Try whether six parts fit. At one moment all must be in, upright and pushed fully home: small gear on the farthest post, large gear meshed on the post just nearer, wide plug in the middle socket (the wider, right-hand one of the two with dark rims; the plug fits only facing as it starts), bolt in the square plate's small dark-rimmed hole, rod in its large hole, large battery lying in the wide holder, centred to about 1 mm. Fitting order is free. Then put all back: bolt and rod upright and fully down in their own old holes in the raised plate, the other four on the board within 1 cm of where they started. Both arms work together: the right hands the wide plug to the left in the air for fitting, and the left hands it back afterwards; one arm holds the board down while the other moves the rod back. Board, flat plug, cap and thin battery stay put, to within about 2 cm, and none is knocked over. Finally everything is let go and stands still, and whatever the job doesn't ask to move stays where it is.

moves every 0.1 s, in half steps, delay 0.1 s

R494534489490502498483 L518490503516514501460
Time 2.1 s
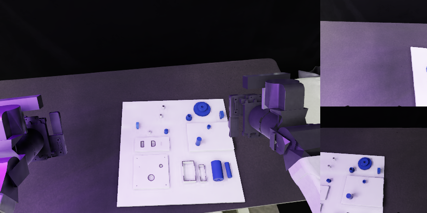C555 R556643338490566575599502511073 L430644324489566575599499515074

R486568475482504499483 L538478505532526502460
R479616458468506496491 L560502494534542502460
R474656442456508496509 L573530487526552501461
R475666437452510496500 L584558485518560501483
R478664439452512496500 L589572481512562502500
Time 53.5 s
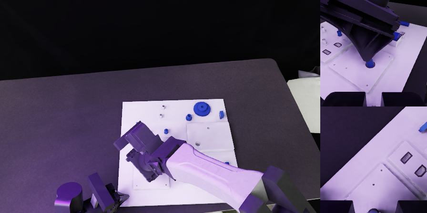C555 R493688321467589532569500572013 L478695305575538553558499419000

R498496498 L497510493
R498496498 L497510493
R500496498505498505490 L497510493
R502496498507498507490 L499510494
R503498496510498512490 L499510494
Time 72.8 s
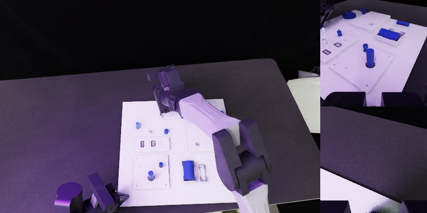C555 R504694387471572563591501541018 L478695305575538553558499419000

L497510493
L497510493
L497510493
L497510493
L497508493
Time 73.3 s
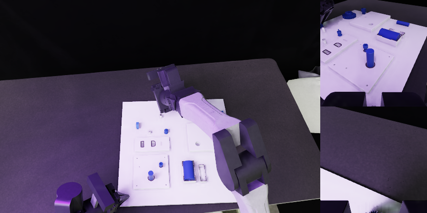C555 R505694387472573562591501541018 L478695305575538553558499419000

L497510493
L497510493
L497510493
R500496500500500500516 L497510495
R500490500500500500516 L497508495
R500490500500500500514 L497510493
R500492502 L497510493
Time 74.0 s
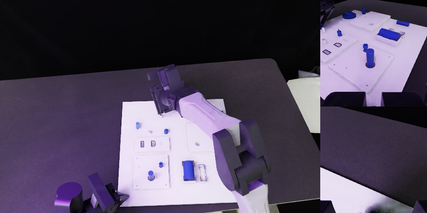C555 R505693387472573562591501541035 L478695305575538553558499419000

R500450502506500503500 L497510493
R499406504509500504500 L497510493
R509394497508502503500 L497510493
R516386493508502503500 L497508493
R549380484506508503517 L497508493
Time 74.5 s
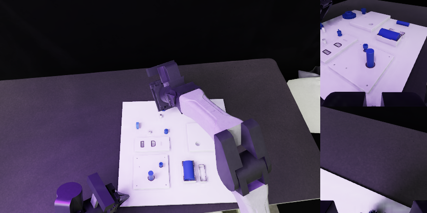C555 R505689387472574562591501541033 L478695305575538553558499419000

R581380480506514503517 L497510493
R624408479502524500510 L497510493
R651440476500528500500 L497510493
R650494470494528499500 L497510493
R635532469488526498500 L499510494
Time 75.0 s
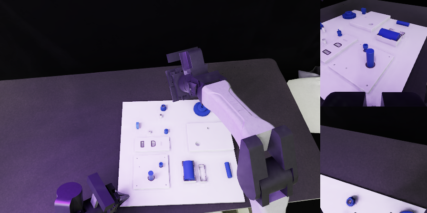C555 R523673385479572566595501530050 L478695305575538553558499419000

R591552478492518499500 L499508494
R557548488498510500500 L497508493
R526532492504504501500 L497508495
R514520499508502501500 L497510495
R509504504510502502500 L497510495
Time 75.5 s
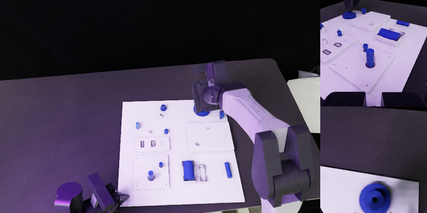C555 R541686379489580559598500518050 L478695305575538553558499419000

R503494505510500502500 L497510495
R503484509510500502500 L497508495
R503482509510500502500 L497510493
R503484505508500501500 L497510495
R503484505508500501500 L497510495
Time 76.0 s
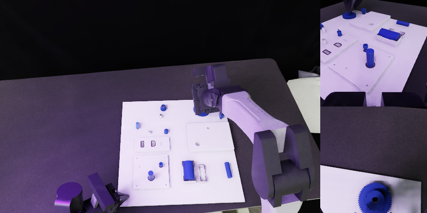C555 R541688380488579560598500518050 L478695305575538553558499419000

R504484503506500501500 L497510493
R502482502 L497510493
R500480502 L497510493
R498482502 L497510493
R498492500 L497510493
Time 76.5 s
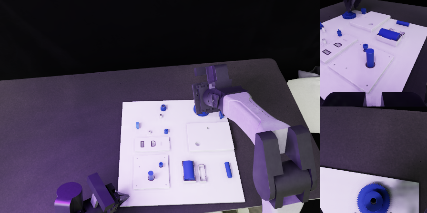C555 R542687380488578562598500518050 L478695305575538553558499419000

L497510493
R498508498 L497510493
R499508496 L497510493
R499508496 L497510493
R498508498 L497510493
R500508498 L499510494
R500508498 L497510493
R500508498 L497510493
R498508498 L497510495
R497508516500500502500 L497510493
R494508533504502503500 L497510493
R494522533500502502500 L497510493
R495534530 L497510493
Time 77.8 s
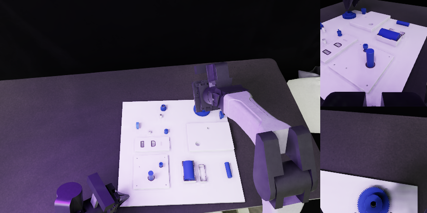C555 R541686382488577563598500518050 L478695305575538553558499419000

R496532520 L497510493
R497524518500502500500 L497510493
R496514520 L497510493
R496508522 L497510493
R496504524506502503500 L499510494
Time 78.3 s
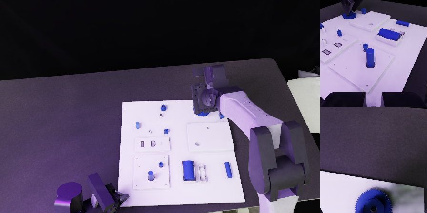C555 R541692383489579560598500518050 L478695305575538553558499419000

R496498524506502503500 L497510493
R496496524506502503500 L497510493
R496496522506500503500 L497510495
R496498520506502503500 L497510493
R497498518 L497510493
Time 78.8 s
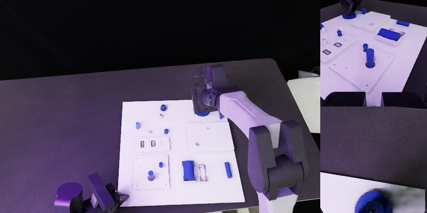C555 R541692383489579561598500518050 L478695305575538553558499419000

R497498516 L497510493
R498496512 L497508493
R499498508 L497508495
R499498504 L497510493
L497510493
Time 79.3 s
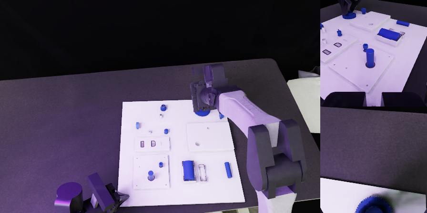C555 R540692386488577563598501518050 L478695305575538553558499419000

L497510493
L497510493
R502502498500498500465 L497510493
R502502498500498500465 L499510494
R502502498498500498478 L499510494
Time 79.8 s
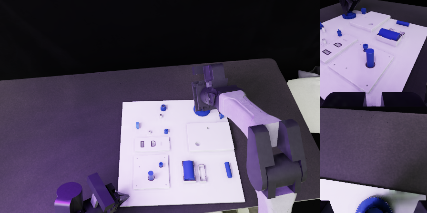C555 R540692386488577563599501517034 L478695305575538553558499419000

R501504494498500498486 L497510493
R501504494498500500486 L497510495
R499502496498498500486 L497510495
R499502496 L497510495
R501502496 L497510495
R501502496 L497510495
R501502496 L497510493
R500474498502500500490 L497508495
R500446500506500501490 L497510495
R491422506518498503490 L497510493
R483398515532498506490 L497510493
R468390509535494508490 L497510493
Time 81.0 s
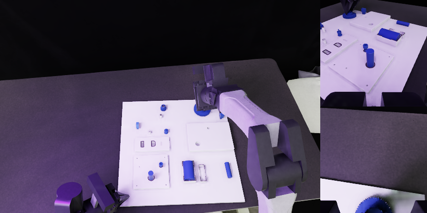C555 R541690386488577563599501517030 L478695305575538553558499419000

R458396497537492509490 L497510493
R415438477525482507490 L497508495
R378478458511474504490 L497510493
R354492452506468503490 L497510493
R351490449504466503490 L499508494
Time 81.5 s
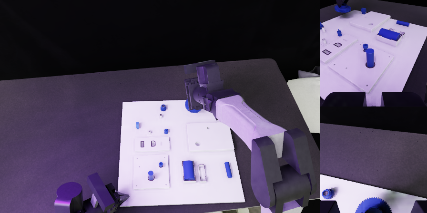C555 R528682382480569570596501527030 L478695305575538553558499419000

R379488462508474503490 L497510493
R405492475509480504490 L497510493
R437502487509486504490 L497510495
R455512492508492503490 L497510493
R478516496506496501490 L497510495
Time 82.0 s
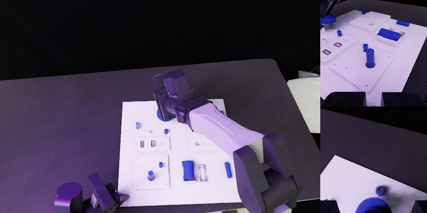C555 R506681374467567566590501543030 L478695305575538553558499419000

R488514498 L497510495
R492508501 L497510493
R490504500 L497510493
R490502500 L497510493
R492504501 L497510493
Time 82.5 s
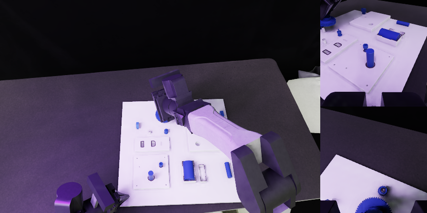C555 R505683374467567567590501544030 L478695305575538553558499419000

R494504499 L497510493
R496502501 L497508493
L497510493
L499510494
L499508494
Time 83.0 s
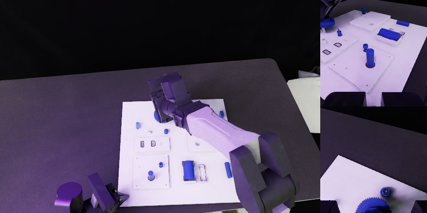C555 R504683374466566567590501544030 L478695305575538553558499419000

L497510493
L495510495
R497508506 L497510495
R494516511500504502490 L497508493
R494518513 L497510493
R492514513 L497510495
R494502513 L497510493
R494498513503502505490 L497510493
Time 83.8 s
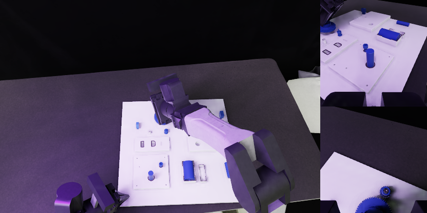C555 R504688374467567567590500544030 L478695305575538553558499419000

R494500511 L497508493
R494502509 L497510493
R496504509 L497510493
R497506508 L497510493
R497508508 L497510493
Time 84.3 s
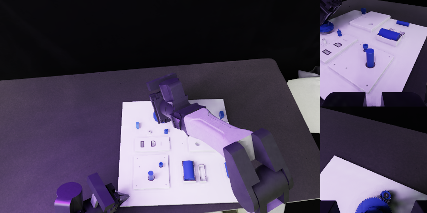C555 R503687376467565568590500544030 L478695305575538553558499419000

R497510506 L499508494
R499506504 L499508494
L497510493
R502496502 L495510495
R502496502 L497510495
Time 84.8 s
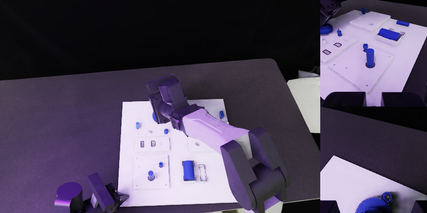C555 R502689377466565568590501544030 L478695305575538553558499419000

R502496502 L497510493
R502494502 L497510493
R502494500 L497510495
R502494500 L497508493
L497510493
L497510493
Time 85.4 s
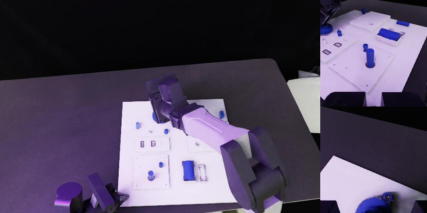C555 R502689377467566568590501543030 L478695305575538553558499419000

L499510494
L499508494
L497510493
L497510495
R500500502498500500490 L497510495
R500502502494500497490 L497510495
R498506502491500496490 L497510495
R498514500489500496490 L497510495
R500520500489500496490 L497510495
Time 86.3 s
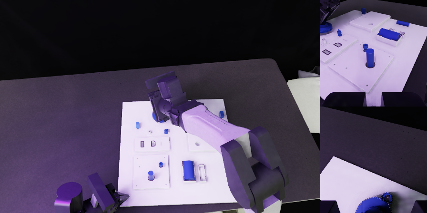C555 R502688377468568566590501543030 L478695305575538553558499419000

R500520500489500496490 L497510495
R500520500489500494490 L497510493
R498518500487500494490 L497508493
R500518500487498494490 L497510495
R500518500489498496490 L497510495
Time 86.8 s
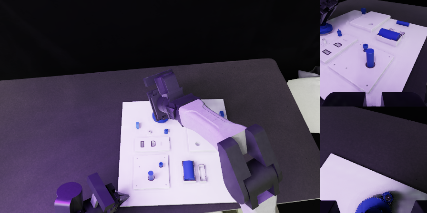C555 R502689377470573561591501542030 L478695305575538553558499419000

R498522500492498497490 L497510493
R498524498494500497490 L497508493
R498520498 L497510493
R498514498 L497510493
R498508502 L497510493
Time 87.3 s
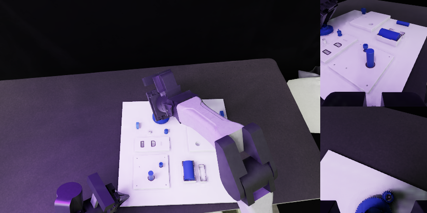C555 R502691377472576558591501542030 L478695305575538553558499419000

R500508502 L499510494
R500510502 L497510493
R500512500 L497510493
R498512500 L497510495
R500512500 L497510493
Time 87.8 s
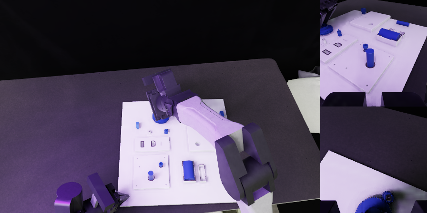C555 R502691377472576558591501542030 L478695305575538553558499419000

R500508500 L497510493
L497510493
L497510493
L497510493
L497510493
L499510494
L497510493
R500496500500498500521 L497510493
R500490500500500500521 L497508495
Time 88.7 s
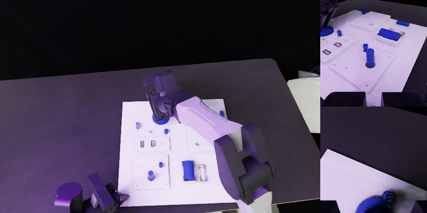C555 R502692377472577558591501542031 L478695305575538553558499419000

R500490500500500500518 L497510493
R500490500 L497510493
R499450504508500503500 L499472506506500501500
R499408508517500507500 L501432518514500500500
R495392515528500513500 L501416516514500500500
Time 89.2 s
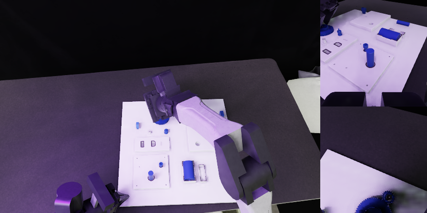C555 R502692377472577558591501542050 L478695305575540553559498419000

R492376523537500519500 L506400523521504498500
R495386519541500520500 L509394528521502498500
R498408514538500517500 L512396526517500497500
R503430507532502514500 L514402525515498497500
R505438505530502513500 L515406527513496496500
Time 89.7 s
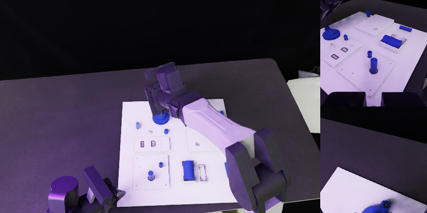C555 R501679379466564569591502542050 L477685305572543555562498421000

R508436503530502513500 L517412531507488497500
R507428505532502514500 L517410540502480498500
R509420508534502514500 L517412552498468500535
R511418508534502514500 L517418562498458500535
R515422507534504512500 L516430570494448501529
